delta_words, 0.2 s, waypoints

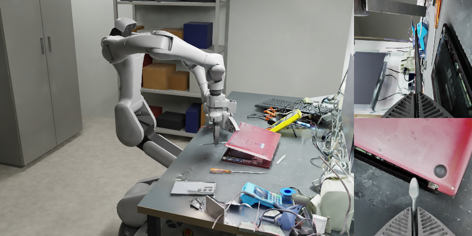R 190 728 1665, 4 100 0, 5 0 -100, 5. L 308 724 1799, 32 5 -94, -8 100 2, 3. Base. Camera 810, 0 34 94, 100 0 0

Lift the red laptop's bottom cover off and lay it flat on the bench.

R right 12 down 3 near 30 cw 2 close 5 L right 1 tipright 1 close 3 B500500500
